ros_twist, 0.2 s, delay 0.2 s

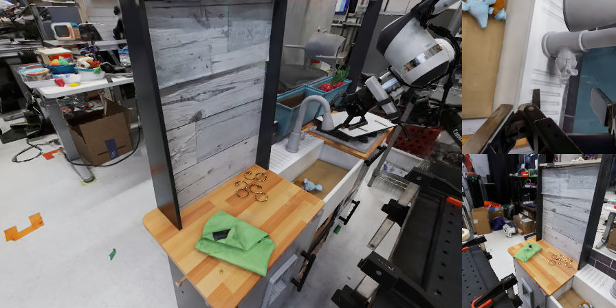R 644 -366 113, 55 38 -74, 74 20 65, 57. Camera 366 390 449, 59 -58 -56, -68 -73 4

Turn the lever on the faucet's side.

twist: {linear: {x: -0.019, y: -0.010, z: 0.050}, angular: {x: 0.00, y: 0.00, z: 0.00}}
gripper: {position: 0.089}
